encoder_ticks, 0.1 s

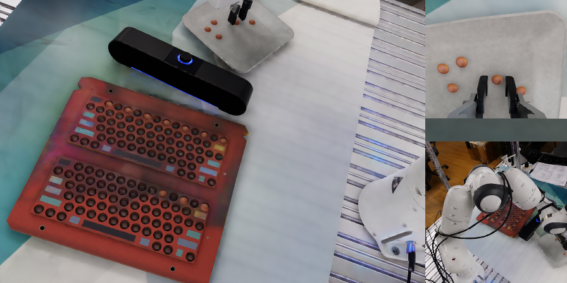R joints -24 28 -13 -124 12 152 31, 443 -342 25, 0 1 -100, -54 -84 0, 24. Camera 385 415 733, 1 -50 -87, -93 -31 18
1771,2372,1906,633,2184,3776,2406,24

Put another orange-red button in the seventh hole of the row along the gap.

1770,2380,1907,632,2187,3782,2403,23
